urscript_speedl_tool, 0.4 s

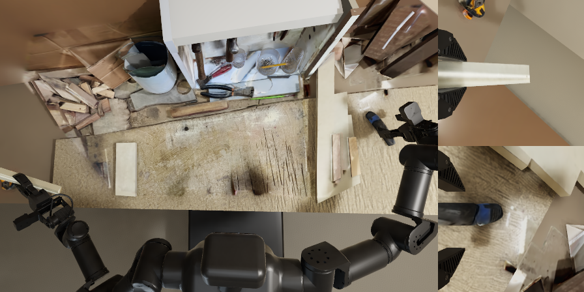R 620 1133 212, -11 94 34, 83 -10 55, 80. L -889 1025 -19, -80 15 58, 36 -64 68, 36. Camera 1201, -7 99 11, 100 7 0

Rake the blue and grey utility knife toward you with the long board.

speedl(in_tool([0.000, 0.000, 0.000, 0.00, 0.00, 0.00]), a=5) # right
rq_move(65) # right
speedl(in_tool([0.171, -0.094, 0.171, 0.82, 0.12, -1.45]), a=5) # left
rq_move(255) # left
